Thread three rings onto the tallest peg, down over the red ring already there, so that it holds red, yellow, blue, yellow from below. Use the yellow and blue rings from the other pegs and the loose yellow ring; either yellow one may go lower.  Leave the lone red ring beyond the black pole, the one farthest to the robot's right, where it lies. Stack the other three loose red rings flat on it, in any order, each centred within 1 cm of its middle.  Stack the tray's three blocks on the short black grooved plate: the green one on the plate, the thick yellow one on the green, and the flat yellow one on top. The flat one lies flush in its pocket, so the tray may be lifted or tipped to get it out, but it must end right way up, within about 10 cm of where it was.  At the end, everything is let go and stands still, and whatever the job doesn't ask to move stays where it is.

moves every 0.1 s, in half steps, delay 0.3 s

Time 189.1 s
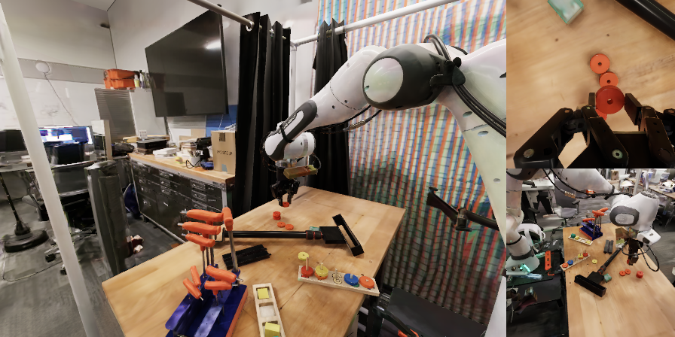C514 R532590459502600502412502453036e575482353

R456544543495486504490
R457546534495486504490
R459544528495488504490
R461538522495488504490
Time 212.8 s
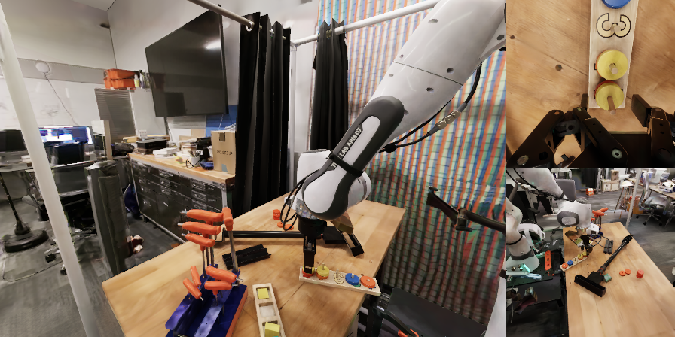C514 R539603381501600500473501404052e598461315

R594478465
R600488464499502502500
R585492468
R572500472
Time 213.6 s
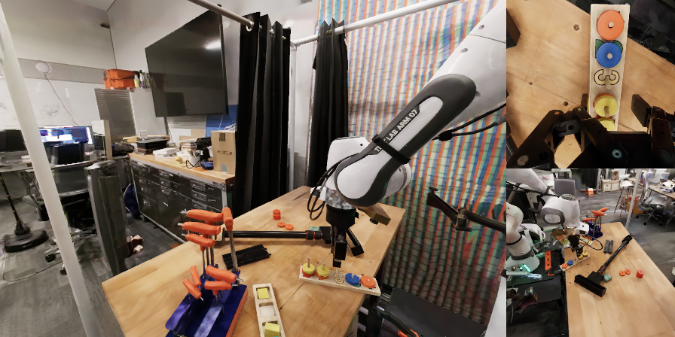C514 R559599375501600499472500404052e612460300

R529508496
R527506496
R526506498
R524504500
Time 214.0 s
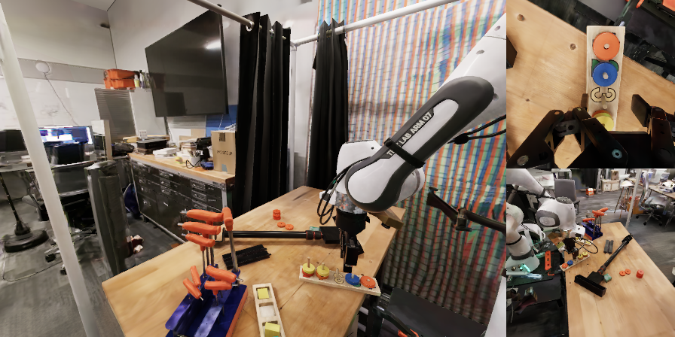C514 R564601373501600499472499404052e614461298

R524504500
R521502502
R515500503
R511498505
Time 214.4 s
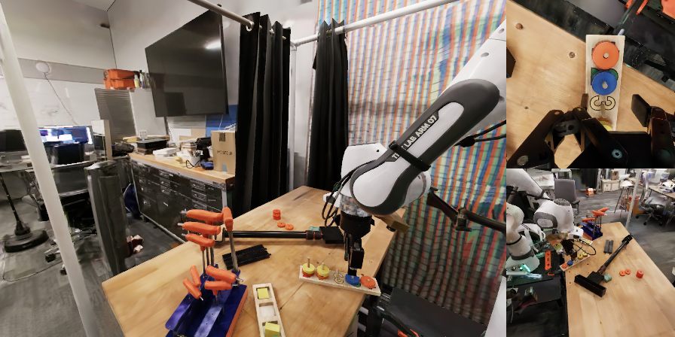C514 R566602372501600499472499404052e614461298

R508498506
R508496506
R508498503
R506498502
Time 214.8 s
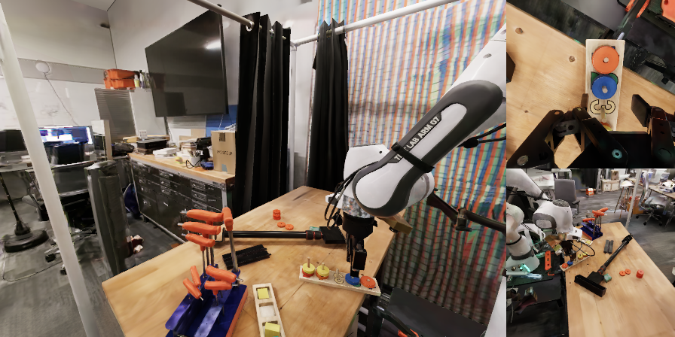C514 R567602372501600499472499404052e615461297

hold
hold
hold
hold
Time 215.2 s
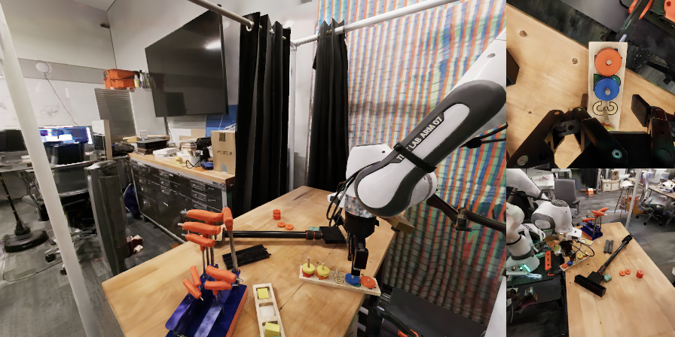C514 R568602373500600500472500404052e615461296

hold
hold
hold
hold
R500508500
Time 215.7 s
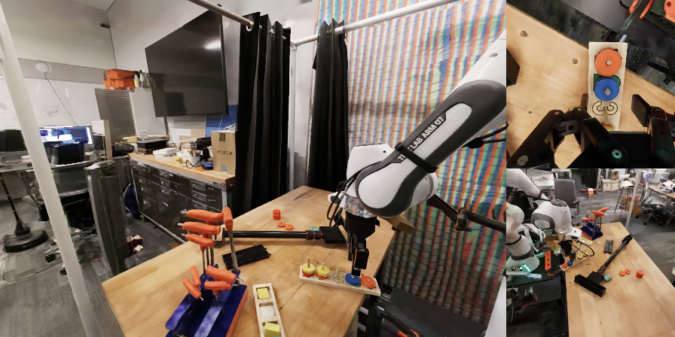C514 R568602373500600500472500404052e615461296

R498516499
R498524499
R498530499
R499530502
R499530502
R499528502
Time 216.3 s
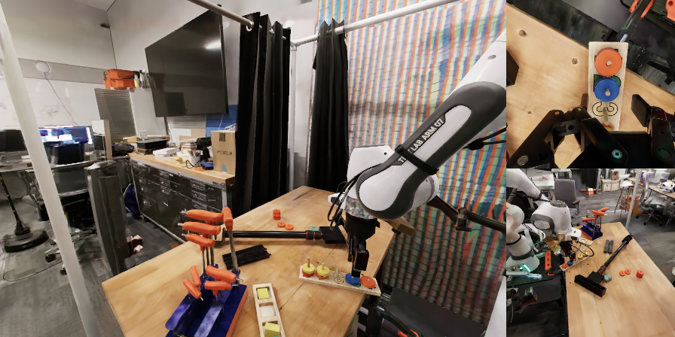C514 R568604372500600501472501404052e614461297

R497528501
R497528501
R497528501
R497526501
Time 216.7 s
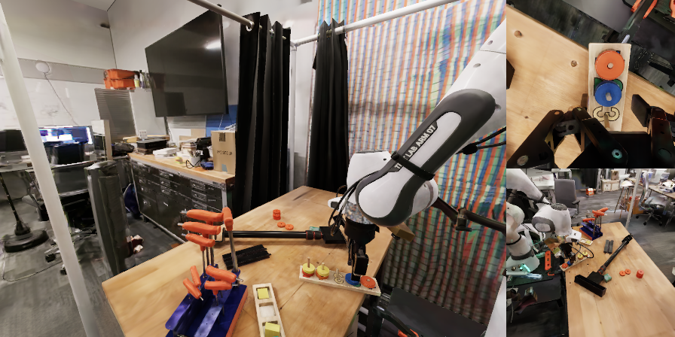C514 R568607372500600501472501404052e612460301

R497522501
R496516499
R496510499
R494506501
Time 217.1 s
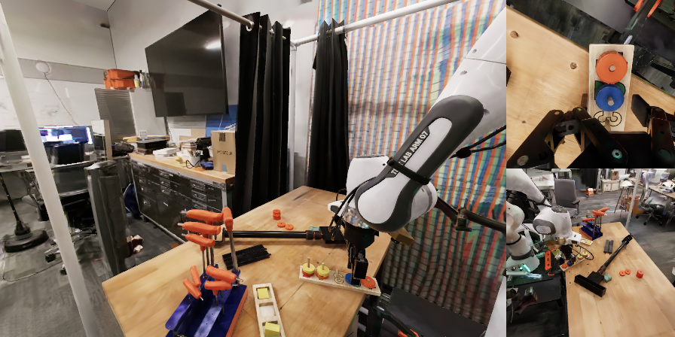C514 R568610372501600501472501404052e609460304

R494506501
R494506501
R494504501
R494504501
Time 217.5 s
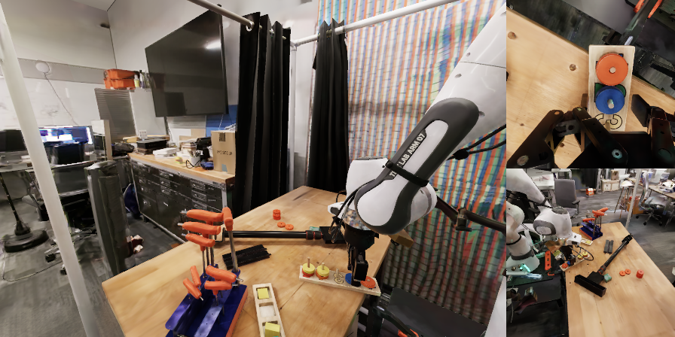C514 R568610372501600501472501404052e609460305

R496502502
R498500503
R499500504
hold
